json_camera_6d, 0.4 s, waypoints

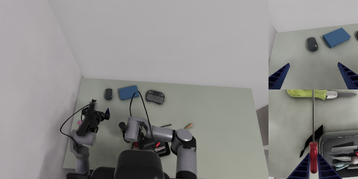R 7 339 1234, 3 42 91, 99 -16 4, 16. L -217 112 1191, 16 -50 85, 98 18 -8, 103. Camera 1336, 1 -40 -91
{"right": {"position": [0.007, 0.339, 1.234], "rotation": [-0.164, -0.892, 0.421, 0.986, -0.162, 0.040], "gripper": 0.016}, "left": {"position": [-0.217, 0.112, 1.191], "rotation": [0.118, -0.849, -0.515, 0.980, 0.183, -0.077], "gripper": 0.103}}

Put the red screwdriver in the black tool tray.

{"right": {"position": [0.041, 0.334, 1.235], "rotation": [0.568, -0.775, 0.277, 0.818, 0.493, -0.297], "gripper": 0.000}, "left": {"position": [-0.217, 0.112, 1.191], "rotation": [0.118, -0.849, -0.515, 0.980, 0.183, -0.077], "gripper": 0.103}}
